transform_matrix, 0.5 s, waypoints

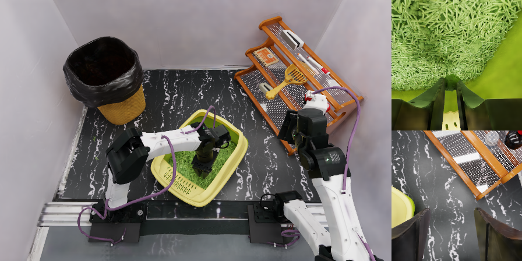R 221 -310 273, 83 -18 -53, -22 -98 0, 55. L 139 -16 62, -6 -11 -99, -44 -89 12, 15. Camera -185 3 956, 50 1 -86, 1 -100 -1
right matrix: 0.513 -0.219 0.830 0.221 -0.119 -0.976 -0.184 -0.310 0.850 -0.005 -0.526 0.273; gripper: 0.055
left matrix: 0.897 -0.438 -0.057 0.139 -0.442 -0.890 -0.111 -0.016 -0.002 0.124 -0.992 0.062; gripper: 0.015

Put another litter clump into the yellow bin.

right matrix: 0.514 -0.218 0.829 0.221 -0.118 -0.976 -0.183 -0.310 0.849 -0.004 -0.528 0.273; gripper: 0.056
left matrix: 0.776 -0.485 0.403 0.144 -0.390 -0.872 -0.297 -0.009 0.496 0.074 -0.865 0.158; gripper: 0.009
